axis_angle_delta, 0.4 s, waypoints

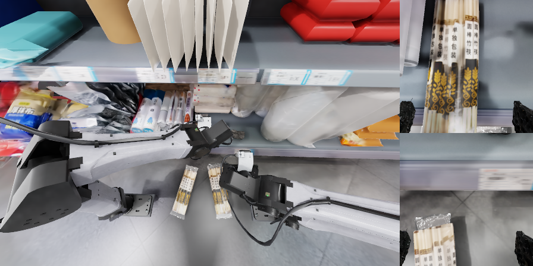R 167 -152 223, 65 0 -76, -2 -100 -1, 93. L 286 -4 268, 61 -3 -79, 1 -100 4, 84. Camera 36 5 740, 50 2 -87, 3 -100 0

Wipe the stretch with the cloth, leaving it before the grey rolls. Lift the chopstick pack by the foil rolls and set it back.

right position: 5.5 -4.1 2.9; rotation: -0.17 -0.97 0.16 8.2; gripper: 9.4
left position: -0.9 1.4 -1.7; rotation: 0.69 0.71 -0.08 5.0; gripper: 8.5
